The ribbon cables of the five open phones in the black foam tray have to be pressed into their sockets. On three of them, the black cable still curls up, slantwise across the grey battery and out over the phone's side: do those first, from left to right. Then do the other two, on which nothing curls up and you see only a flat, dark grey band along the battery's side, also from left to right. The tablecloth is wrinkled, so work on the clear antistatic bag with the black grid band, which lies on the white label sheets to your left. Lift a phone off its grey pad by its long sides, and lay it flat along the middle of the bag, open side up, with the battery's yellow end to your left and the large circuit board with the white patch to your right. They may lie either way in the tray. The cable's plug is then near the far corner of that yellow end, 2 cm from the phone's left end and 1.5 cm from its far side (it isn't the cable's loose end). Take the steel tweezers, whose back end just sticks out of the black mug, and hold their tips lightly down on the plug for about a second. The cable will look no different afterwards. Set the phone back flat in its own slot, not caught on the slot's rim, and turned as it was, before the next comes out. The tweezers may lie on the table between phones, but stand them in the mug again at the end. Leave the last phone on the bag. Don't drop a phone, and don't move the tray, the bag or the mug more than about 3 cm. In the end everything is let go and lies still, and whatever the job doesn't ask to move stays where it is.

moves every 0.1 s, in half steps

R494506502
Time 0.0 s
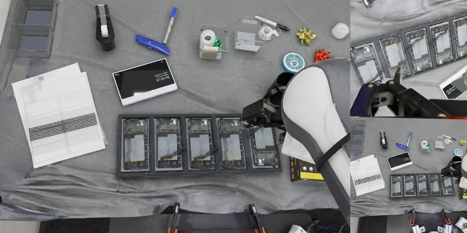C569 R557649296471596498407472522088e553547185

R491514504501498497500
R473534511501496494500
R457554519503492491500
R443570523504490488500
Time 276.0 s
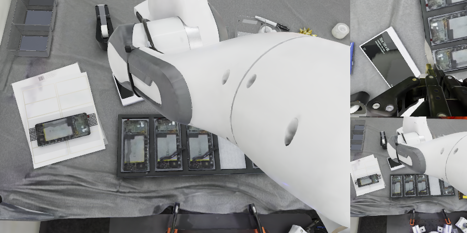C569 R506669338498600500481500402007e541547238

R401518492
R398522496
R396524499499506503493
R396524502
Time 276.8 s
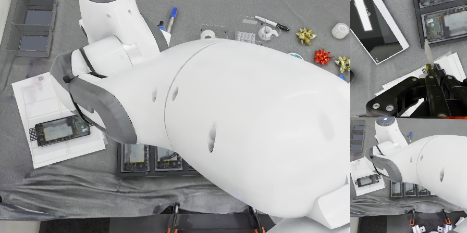C569 R477673331497600501480500402007e534549242

R390530504
R391530503
R390532504
R389532502
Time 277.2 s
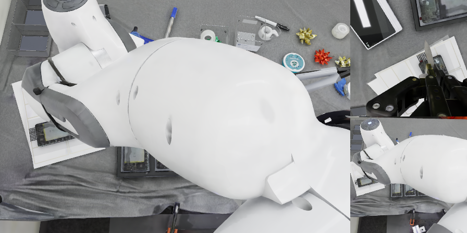C569 R463676329497600501480500402007e530552246

R390532504
R389534502
R390534501
R390534501
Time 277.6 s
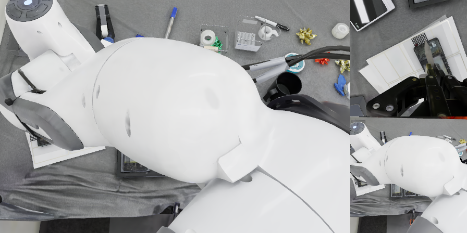C569 R449678327497600501480501402007e524556250

R389534499497504499492
R389534499
R391534498497506499493
R391536496496506498492
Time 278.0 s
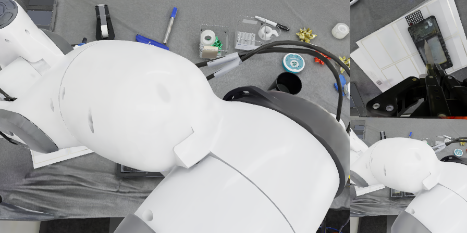C569 R434681325495600502480501402007e518561254

R393536495496506498493
R393536495495504496492
R424530498495504496493
R432532499495506496492
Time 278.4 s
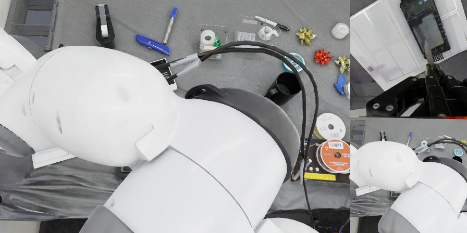C569 R421684323493600502481501402007e511566257

R441534501496506493492
R442534500496506493492
R444534499496504493493
R451532499496504493492
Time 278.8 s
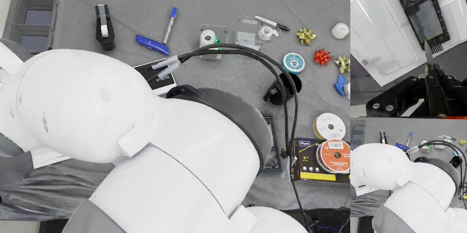C569 R414687322493600502480500402007e507570258

R460530501496504493492
R471524503497506492492
R481526503497506492492
R488528503497506492492
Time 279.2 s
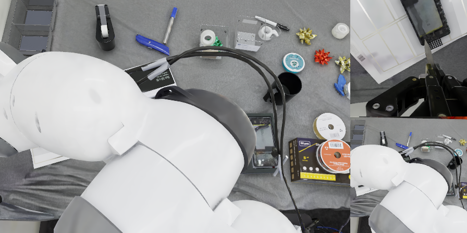C569 R410689322493600501480500402007e505573260

R492532503497504492492
R494536502497504492493
R492534503498504494493
R492528503498504494492
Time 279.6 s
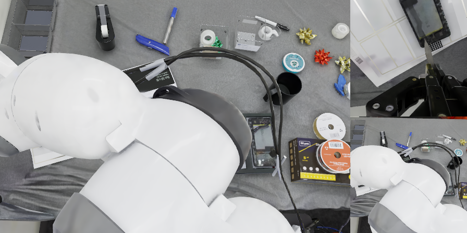C569 R410691322494600501480499402007e504575260

R491522504499504496492
R489518505499504496492
R489516505499504496492
R489516505499504496493
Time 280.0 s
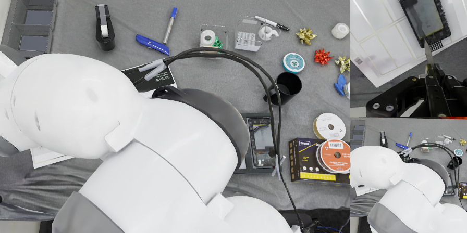C569 R410692322494600501480499402007e504575261

R492516503499504496493
R496512501
R500506500
hold
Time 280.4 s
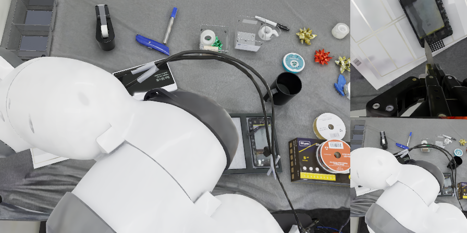C569 R409694322495600501478499402007e502578261

R504496502
R503494501
R503496498
R503498498
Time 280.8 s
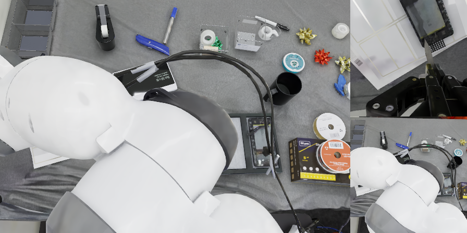C569 R409694323496600500478500402007e502578261

R503498498
R503498498
R503498498
R503498498
R502500496
R502500496
R502508496
R502514496
R501518494
R499522496
R497522499
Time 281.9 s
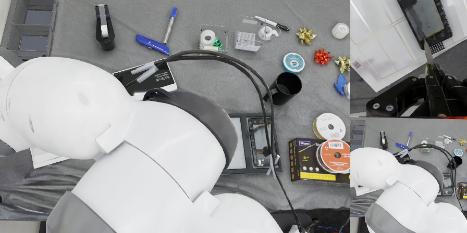C569 R410695322496600500478499402007e502578261

R496524501
R494520502
R492516503
R493512504
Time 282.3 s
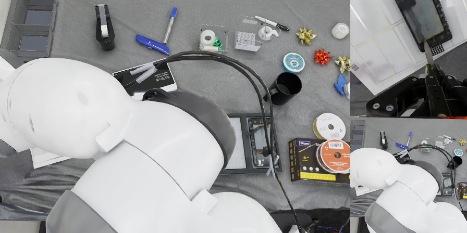C569 R410697322497600499478499402007e501579261

R492510506
R492510506
R492510506
R493510504
R495510503
R498508501
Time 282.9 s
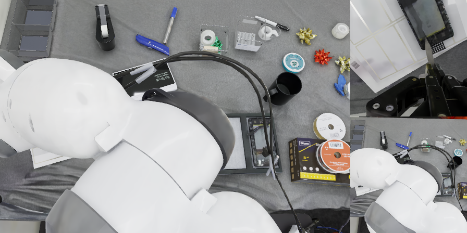C569 R409697322496600500478499402007e501579261

R500508500
R500508500
R500508500
R503508501
R503508501
R503508501
R503508501
R503508501
R503508501
R503502501
R503496501
R506468501
R508440502
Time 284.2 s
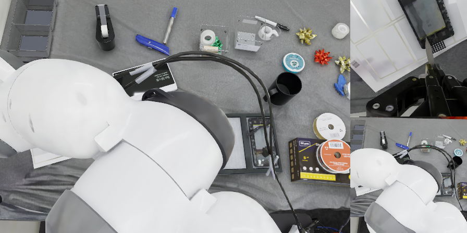C569 R409697322495600501478500402007e501578261

R535428506
R562420509498500497493
R592426508
R613438504496498493493
